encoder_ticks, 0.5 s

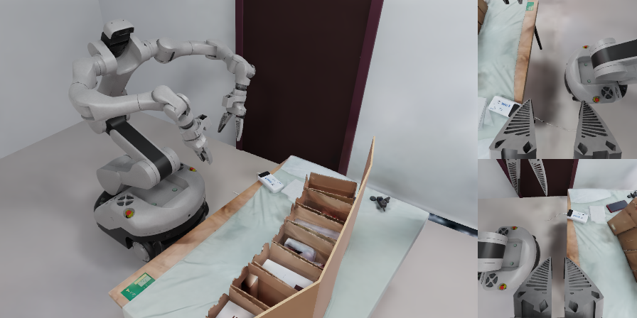R joints 32 -44 -79 -92 23 -47 73, 558 -66 262, 1 39 -92, 100 -2 0, 31. L joints -7 77 60 -113 -17 28 -78, 446 234 208, -2 -37 -93, -100 8 0, 119. Base. Camera 1433 -1010 1144, -49 66 -57, 80 60 0
2418,1553,1148,998,2305,1511,2874,31,1965,2928,2734,758,1850,2362,1157,119,0,0,2048

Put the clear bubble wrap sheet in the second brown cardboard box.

2417,1553,1148,998,2304,1511,2874,33,1965,2928,2734,758,1850,2362,1157,119,24,6,2048
